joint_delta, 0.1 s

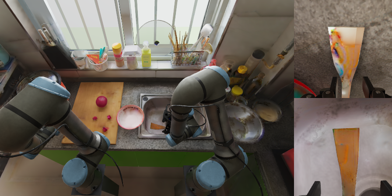R joints -59 -133 -143 21 108 -46, 383 -139 32, 8 42 -90, 98 -19 0, 88. L joints -25 -99 -144 -1 90 178, 311 661 197, 16 38 -91, -92 39 0, 40. Camera -132 -39 1187, 56 2 -83, 2 -100 -2

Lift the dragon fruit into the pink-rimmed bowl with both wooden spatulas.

L497490495526499501499
